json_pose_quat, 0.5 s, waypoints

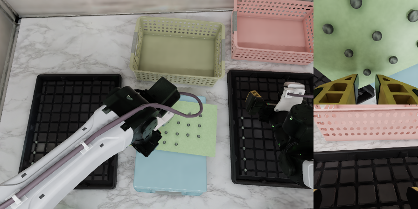R 375 -314 66, 88 -12 -46, -13 -99 1, 93. L 244 78 107, -2 2 -100, -69 -72 0, 18. Camera 145 32 694, 32 0 -95, -3 -100 -1
{"right": {"position": [0.375, -0.314, 0.066], "rotation": [0.038, 0.853, -0.051, 0.518], "gripper": 0.093}, "left": {"position": [0.244, 0.078, 0.107], "rotation": [0.007, -0.928, 0.371, 0.011], "gripper": 0.018}}

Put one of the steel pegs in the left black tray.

{"left": {"position": [0.246, 0.077, 0.099], "rotation": [0.002, -0.932, 0.363, -0.001]}}
